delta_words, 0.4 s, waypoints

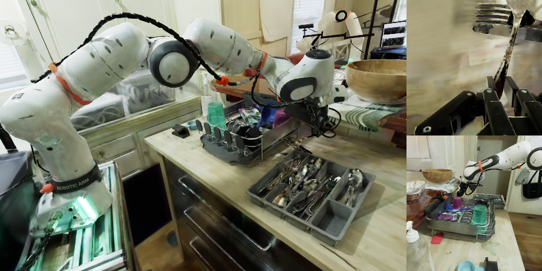R 408 421 793, 23 93 30, -51 -15 85, 15. Camera 495, -4 44 90, 100 10 0

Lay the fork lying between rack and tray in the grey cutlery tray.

R left 7 up 14 near 4 tipaway 0 close 15
